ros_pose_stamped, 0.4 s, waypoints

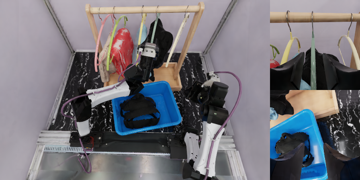R 198 -287 285, 84 14 -52, -8 -92 -39, 40. L 357 -73 490, 83 -19 52, -22 -98 -1, 39. Camera -194 -18 972, 50 3 -87, 3 -100 -1
right_pose: {position: {x: 0.1979, y: -0.2871, z: 0.2847}, orientation: {x: -0.862, y: 0.131, z: -0.466, w: 0.154}}
right_gripper: {position: 0.0397}
left_pose: {position: {x: 0.3574, y: -0.0735, z: 0.4896}, orientation: {x: 0.485, y: -0.059, z: 0.868, w: 0.091}}
left_gripper: {position: 0.0389}

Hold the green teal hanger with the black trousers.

right_pose: {position: {x: 0.1979, y: -0.2872, z: 0.2846}, orientation: {x: -0.862, y: 0.131, z: -0.466, w: 0.154}}
right_gripper: {position: 0.0396}
left_pose: {position: {x: 0.3563, y: -0.0715, z: 0.4935}, orientation: {x: 0.487, y: -0.058, z: 0.867, w: 0.089}}
left_gripper: {position: 0.0400}
